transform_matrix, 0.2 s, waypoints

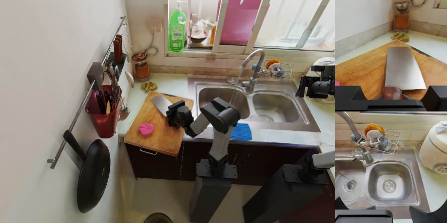R 334 -224 242, 76 -3 -65, -2 -100 2, 73. L 298 465 43, 74 58 -36, 61 -79 -2, 38. Camera -446 426 963, 65 5 -75, 7 -100 0
right matrix: 0.649 -0.023 0.760 0.334 -0.001 -1.000 -0.029 -0.224 0.760 0.018 -0.649 0.242; gripper: 0.073
left matrix: 0.292 0.611 0.735 0.298 0.206 -0.791 0.576 0.465 0.934 -0.017 -0.357 0.043; gripper: 0.038

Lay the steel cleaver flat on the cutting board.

right matrix: 0.651 -0.023 0.759 0.334 -0.001 -1.000 -0.029 -0.224 0.759 0.018 -0.650 0.242
left matrix: 0.296 0.590 0.751 0.298 0.212 -0.807 0.551 0.459 0.931 -0.004 -0.364 0.038; gripper: 0.001
